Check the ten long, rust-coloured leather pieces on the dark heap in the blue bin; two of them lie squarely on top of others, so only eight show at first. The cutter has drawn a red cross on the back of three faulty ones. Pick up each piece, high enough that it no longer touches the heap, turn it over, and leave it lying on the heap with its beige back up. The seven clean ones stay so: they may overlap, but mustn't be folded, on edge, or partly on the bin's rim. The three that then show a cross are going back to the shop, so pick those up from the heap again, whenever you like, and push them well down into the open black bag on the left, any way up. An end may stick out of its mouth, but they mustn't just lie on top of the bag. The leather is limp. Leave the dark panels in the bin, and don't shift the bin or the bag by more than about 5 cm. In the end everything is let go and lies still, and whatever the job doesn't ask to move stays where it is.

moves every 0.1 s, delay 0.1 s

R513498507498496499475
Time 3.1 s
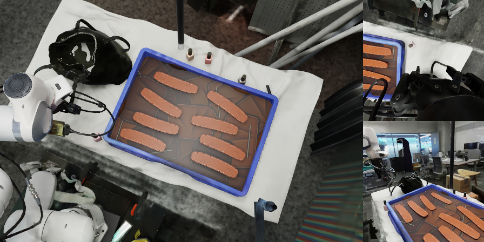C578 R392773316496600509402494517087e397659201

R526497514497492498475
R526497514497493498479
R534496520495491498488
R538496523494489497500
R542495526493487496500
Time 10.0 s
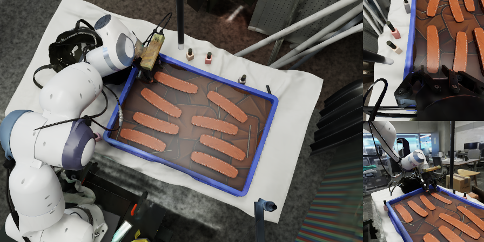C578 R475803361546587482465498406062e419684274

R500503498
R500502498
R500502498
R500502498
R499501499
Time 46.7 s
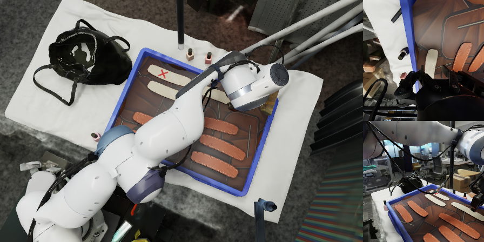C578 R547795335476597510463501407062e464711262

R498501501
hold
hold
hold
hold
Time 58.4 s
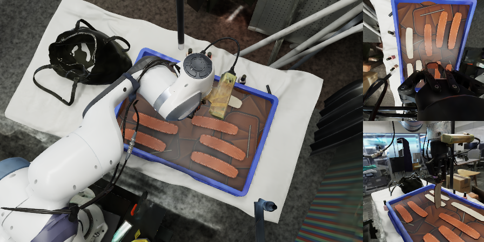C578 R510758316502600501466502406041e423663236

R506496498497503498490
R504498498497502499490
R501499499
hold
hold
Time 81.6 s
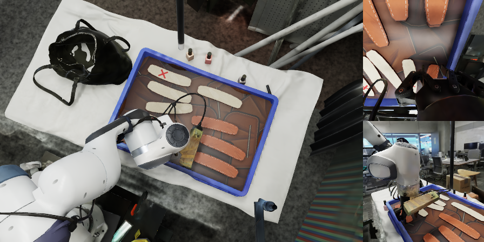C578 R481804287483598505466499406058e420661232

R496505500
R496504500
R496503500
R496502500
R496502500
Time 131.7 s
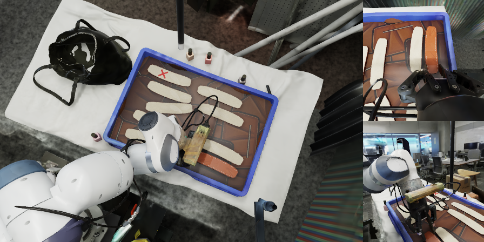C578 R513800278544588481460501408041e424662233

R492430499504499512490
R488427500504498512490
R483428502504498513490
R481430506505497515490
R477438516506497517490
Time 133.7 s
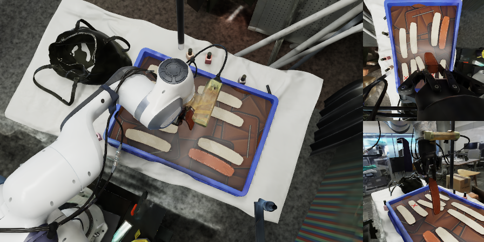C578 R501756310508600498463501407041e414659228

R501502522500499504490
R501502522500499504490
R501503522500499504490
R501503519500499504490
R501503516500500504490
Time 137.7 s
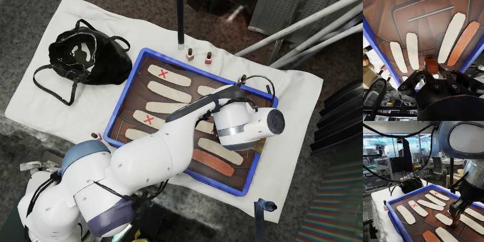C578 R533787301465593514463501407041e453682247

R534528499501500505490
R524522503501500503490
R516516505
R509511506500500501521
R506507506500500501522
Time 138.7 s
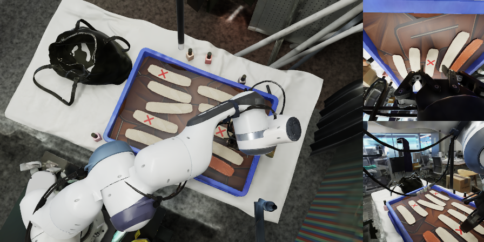C578 R543793300461591516464501407063e463693248

R502504500
hold
R500498500
R499497500
R498498500
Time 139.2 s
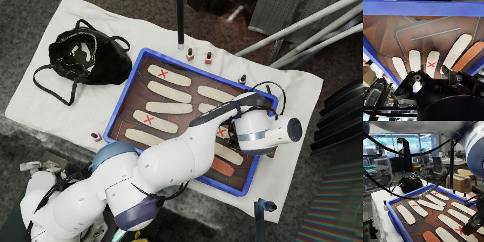C578 R544795301460590516464501407063e464695248

R498498499
R498499499
R491495493497501496491
R483492488495501491491
R473489480492501484494
R463486474490501478500
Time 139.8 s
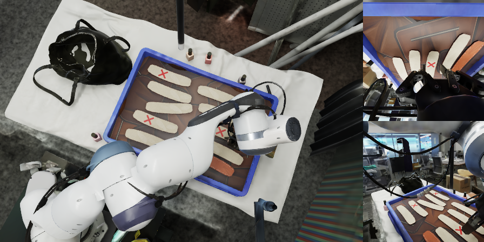C578 R543795300464592515463500407054e462692248

R453486468489501476500
R447487464490500475500
R444492461490500475500
R444496459491501475500
R445503460491501475500
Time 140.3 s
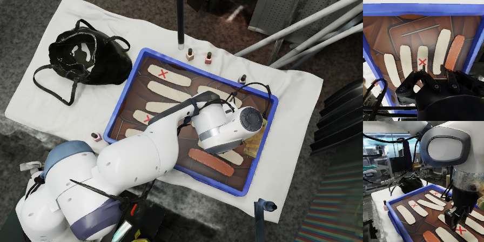C578 R534792293491600501462498408054e443674245

R448506464493500477500
R456506472495500482500
R462506477497499485500
R470505481498499487500
R475505484499499489500
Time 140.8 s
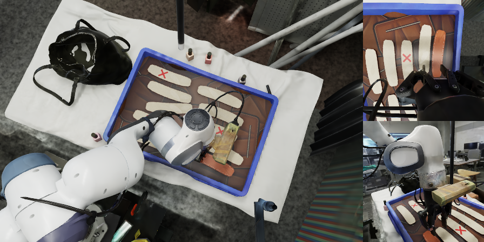C578 R521794283516598489460497408054e429665237

R479504488500499491500
R481504491501499493500
R483503493501499494500
R484503494501499494500
R485503495501499494500
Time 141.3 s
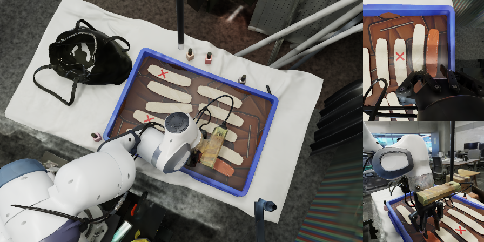C578 R517797279524596486459497409054e425663234

R486502497501498496500
R486502497501498496500
R487501497502498496500
R488501498502498497500
R489500499502498498500
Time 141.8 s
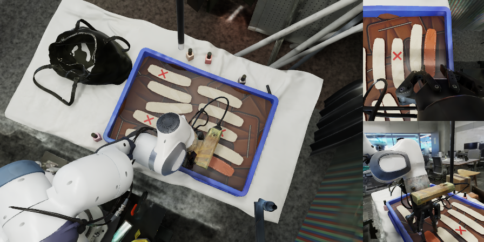C578 R515798277530594484459497409054e424662234

R490499500503498499500
R491499501503498499500
R491499500503498499500
R491499500
R493499500
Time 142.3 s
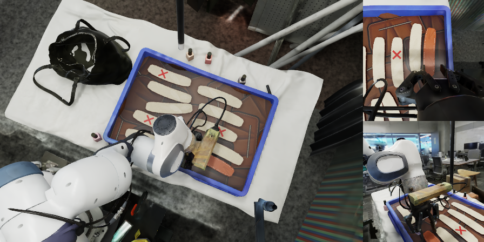C578 R514798277531594485460499409054e424662233

R496499500
hold
hold
R502501500
R502501500
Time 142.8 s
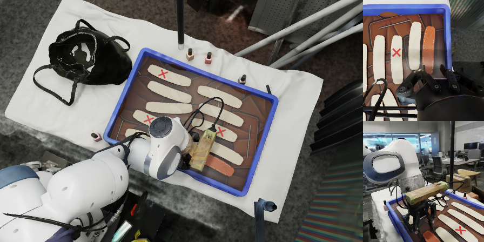C578 R512798277531594487460501408054e422661231

R502501500
R502501500
R502501501
R502501501
R502501501
R502501501
R500505504499502500500
R497508507499503500500
R495511509499504500500
R495512511499504501500
R496512510499504501500
R498511508
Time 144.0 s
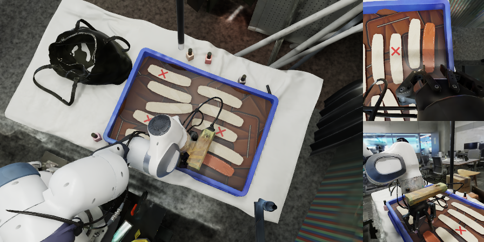C578 R510800278531594486457501410054e423662233

R500512505
R501512504
R501510504
R502508505
R502507505
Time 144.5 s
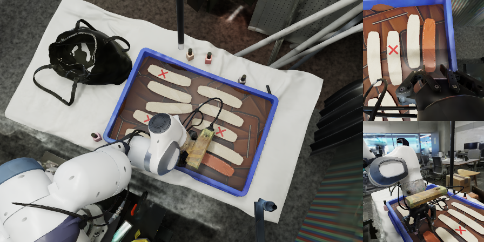C578 R509803279530594485455500411054e425663235

R502505505
R502504504
R501504504
R501503504
R501503504
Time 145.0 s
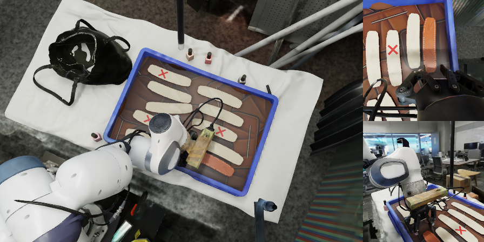C578 R509804279530594485455500411054e425663236

R501502503
R501501501
hold
hold
R500499499500500500472
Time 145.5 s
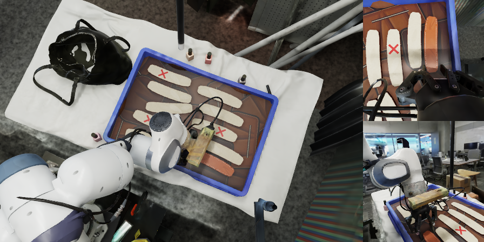C578 R510805280530594485455500411054e426664237

R500499499500500500472
R500499499500500500475
R498501498500500500483
R498501498500500500484
R498501498500500500484
R498501498
R498501498
R498501498
R498501498
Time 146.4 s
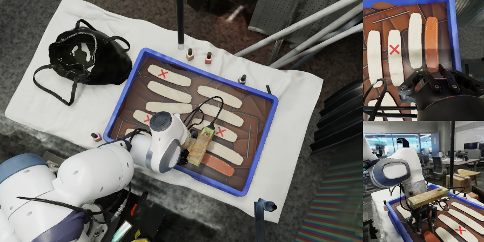C578 R510804280530594485455500411042e426664237

R498487499501500502490
R498473500502500504490
R495450502504500508490
R492430503505499510485
R486415506506498512485
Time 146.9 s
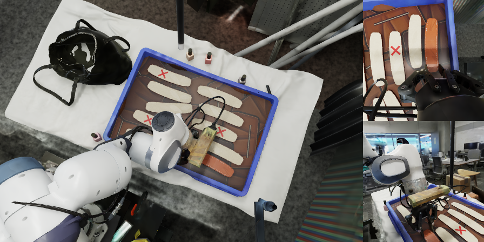C578 R510800280527595486454500411041e424663234

R487432506505497509485
R481432507505497510490
R473435509506497513490
R466430512507496515490
R460435515507493515490
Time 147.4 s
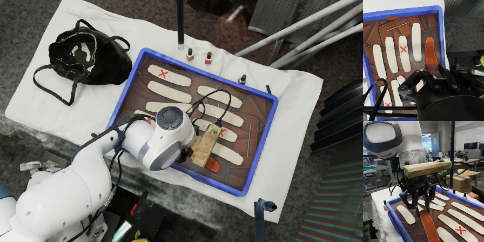C578 R506777281516598491453500412041e413659220

R454442516507491514490
R454456515506490512490
R457467514505490510490
R467476512505492508490
R474482510504493506490
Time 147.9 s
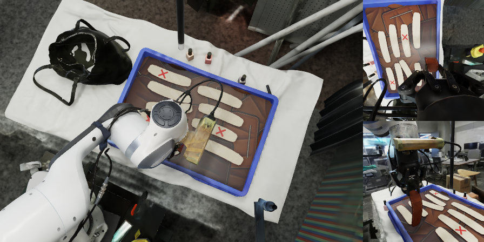C578 R494760284505600497458499409041e405658211

R480487508503494505490
R484491507503495505490
R485492507503496505490
R487493507503496504490
R487493506503496504490
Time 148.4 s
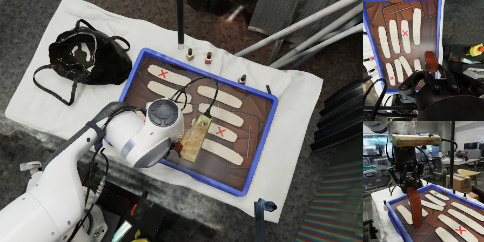C578 R491758285503600498460499408041e404658208

R488493506503496504490
R488493506503496504490
R490493505502497503490
R494494503502498502490
R497496502
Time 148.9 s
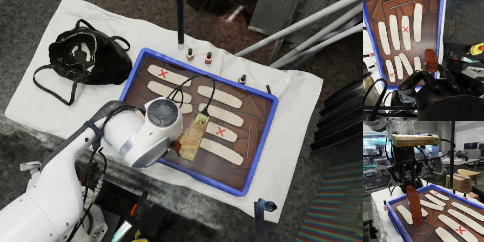C578 R489758286501600499463500407041e404658208

hold
hold
R502501499
R502501500
R502501500
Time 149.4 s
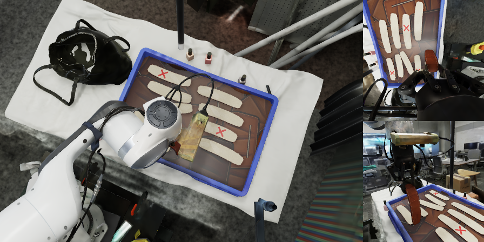C578 R488756286500600501464501407041e403658207

hold
hold
hold
hold
hold
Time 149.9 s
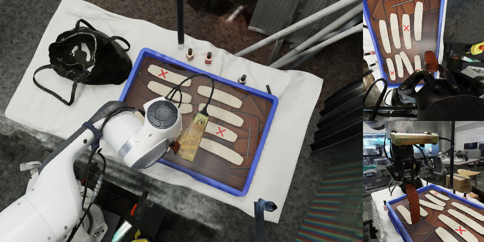C578 R488756286500600501463501407041e403658207

R504513500500500502490
R507525499501500505490
R514536496503500508490
R522543494504500508490
R526543494504500507490
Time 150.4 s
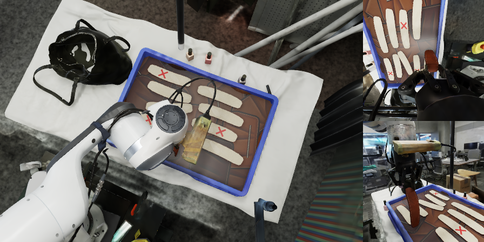C578 R489762285494600502464499407041e406658210

R532539493503500507490
R537535492503500507490
R540530493503500506488
R544528491503500505500
R546527489502500505500
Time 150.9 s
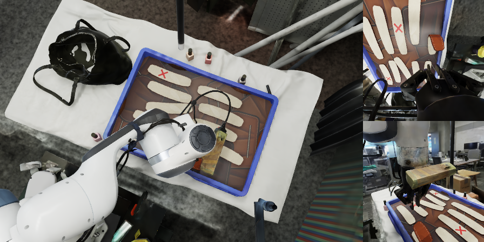C578 R498775281483598507463500407025e416659220

R500500500500500500500
R500500500500500500500
R491494503
R494495500
R495496497
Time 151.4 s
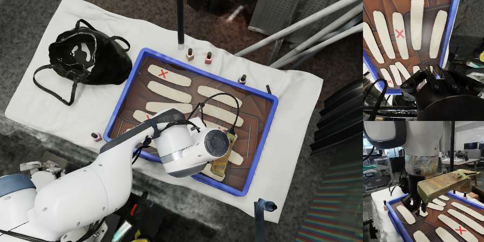C578 R504778281481598508464501407026e420660226

R495497497
R495497497
R495498496498502496530
R494499495496504492530
R494504495493505486527
R493508496492505482518
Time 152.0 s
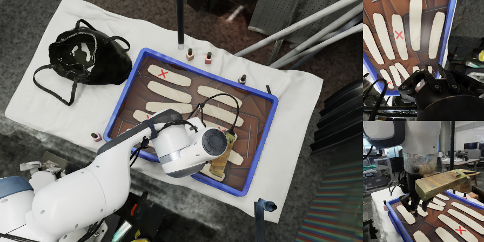C578 R504778279484599506463499407042e419660225

R490518496492506479509
R488526496492506478500
R488531496495505482500
R489531496497503487500
R492527496498503490500
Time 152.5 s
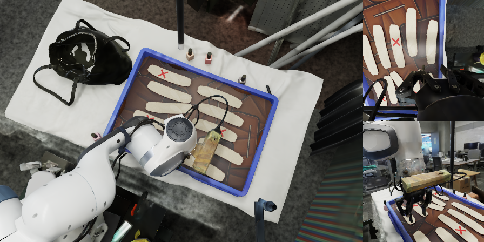C578 R501785278506600494457498410055e415659221

R497520496499502493500
R499517498500502494500
R501516498500501496500
R502516498500501496500
R503516499499500496500
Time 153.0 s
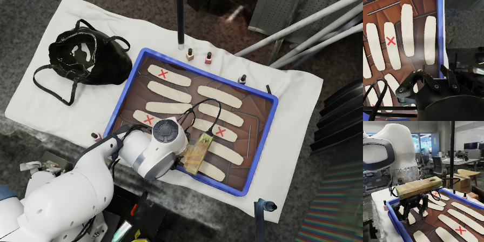C578 R499791277512599493455499411055e415659222

R503515499499500497500
R503515500500500497500
R503515500
R503512500
R503509499
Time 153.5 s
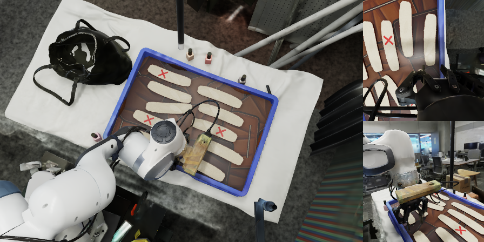C578 R498794277513599493455499411055e416659223

R503507500
R504506500
R504505500
R503505500
R502505500
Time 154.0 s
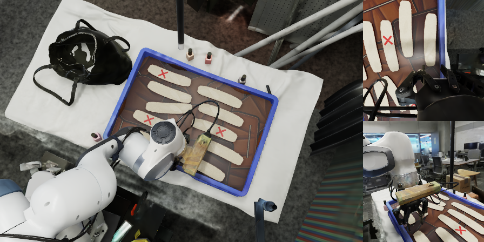C578 R499796277514599493455500411055e417659224

R501504500
R501502500
hold
hold
hold
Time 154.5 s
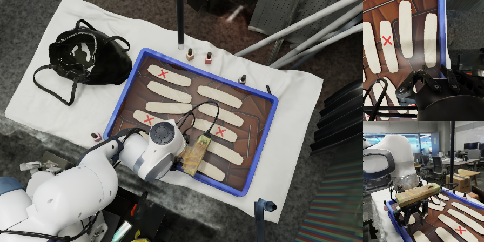C578 R499797276515599493455501411055e418660226

hold
R507503506
R512507510
R513507510
R515509512
R515510513
R515509513
R513509512
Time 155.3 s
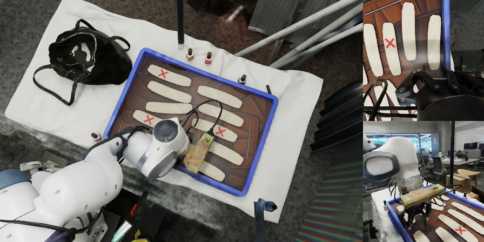C578 R503799279517598493454501411055e420661229

R511507510
R508507508
R505508506
R503508505
R502508505
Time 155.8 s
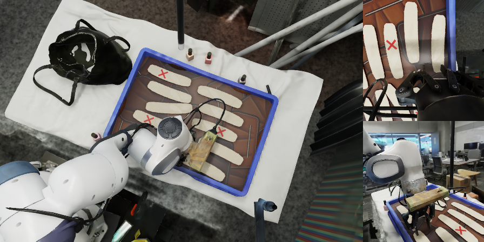C578 R505802280517598492454501411055e423662233

R502507505
R503505505
R503503504
R503501504
R503500504
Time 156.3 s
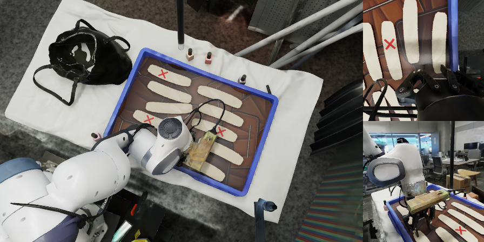C578 R505804281516598492454501411055e424663235

R503500504
R503500504
R502500504
R501501502
hold
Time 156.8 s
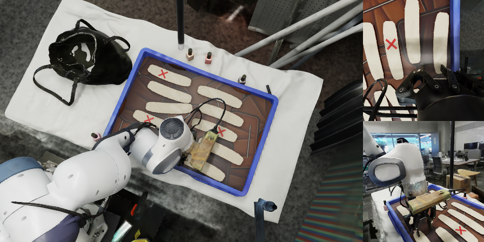C578 R506804281516598493454501411055e424663236

hold
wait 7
R499500501
R500500502
R502500505
R504500507
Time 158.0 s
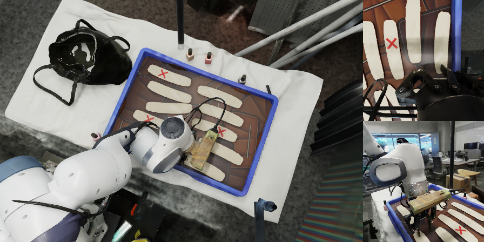C578 R506804282515599493455501411055e424663236

R506500508
R507500509
R508500509
R507500508
R506496506
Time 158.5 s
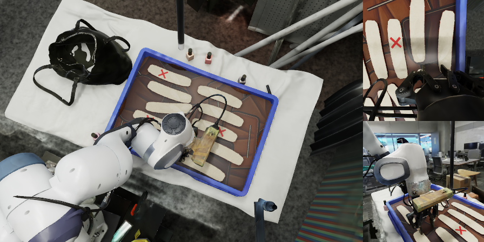C578 R507804285515599493455501411055e425664238

R505493504
R502488497
R498485491
R495485488499500500507
R492485487499500500507
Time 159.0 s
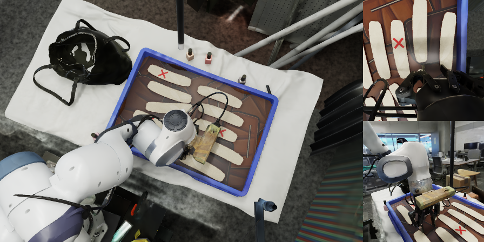C578 R507803286515599492455500411056e425664238

R491487486500500499505
R490489485
R489491484
R489491485
R491491487
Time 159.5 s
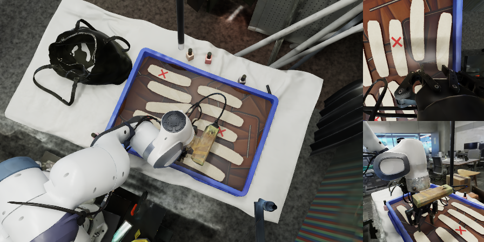C578 R505801285514599492455499410063e423663236

R494492489
R496492490
R497493491
R498494491
R498494491
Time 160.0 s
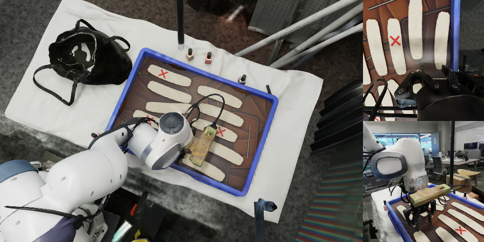C578 R504800284514599492456499410063e422662234

R498494492
R498495495
R499497497
hold
hold
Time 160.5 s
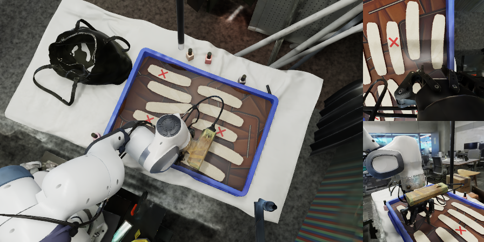C578 R503798282515599492455500411063e421661231

R502502500
R502502501
R502502501
R502502501
R502502502
R502502502
R502502502
R502502502
R504507502
R506511501
R508513501
R508513501
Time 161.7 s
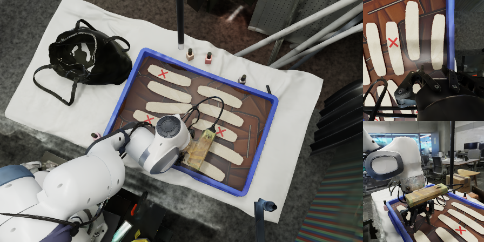C578 R504799281516598493455501411063e421661232

R507510502
R506508503
R504508503
R503507503
R503507503
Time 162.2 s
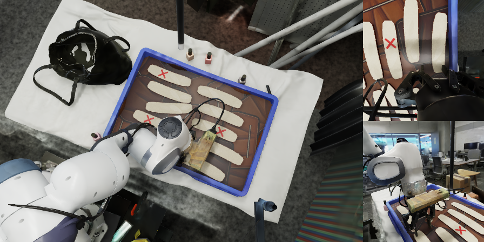C578 R505803281516598492455500411063e423662235

R503507503
R503505503
R502503503
R502503503
R502503503
R502503503
R502503503
R502503503
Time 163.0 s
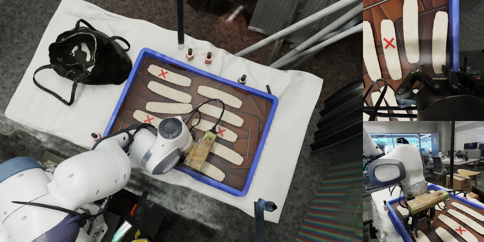C578 R505804281516598492454500411063e424663236

R502503503
R502503503
R502503503
R502503503
R502503503
R502503503
R503503505
R503504506
R505504509
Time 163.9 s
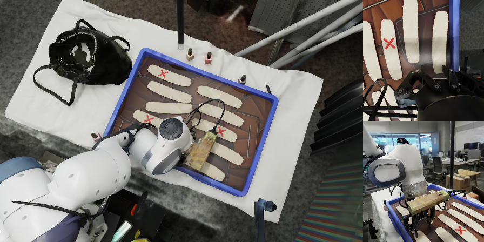C578 R505804281516598492454500411063e424663236

R506504511
R505504510
R505504510
R505504511
R504504510
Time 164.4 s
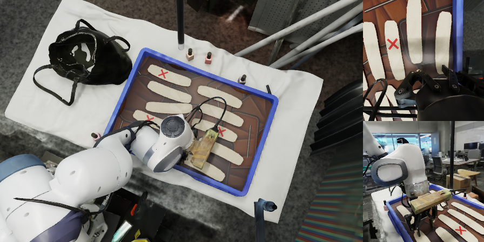C578 R507804283516598493454501411063e425664237

R504504510
R503505510
R502505508
R501505506
R499504505
